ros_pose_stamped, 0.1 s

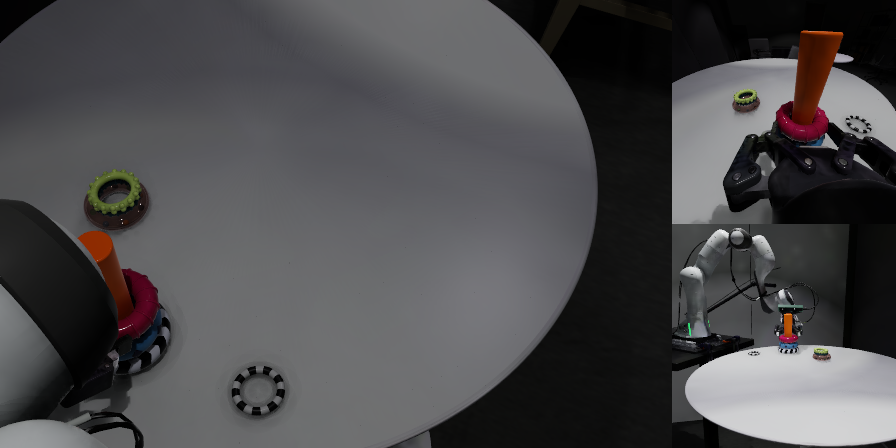R 560 79 69, 46 -80 -39, -87 -50 0, 86. Camera -2 -7 938, 55 -19 -81, -34 -94 -1
pose: {position: {x: 0.5601, y: 0.0786, z: 0.0691}, orientation: {x: 0.722, y: -0.417, z: 0.477, w: 0.278}}
gripper: {position: 0.0865}

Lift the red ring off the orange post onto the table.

pose: {position: {x: 0.5530, y: 0.0788, z: 0.0958}, orientation: {x: 0.722, y: -0.418, z: 0.476, w: 0.279}}
gripper: {position: 0.0466}
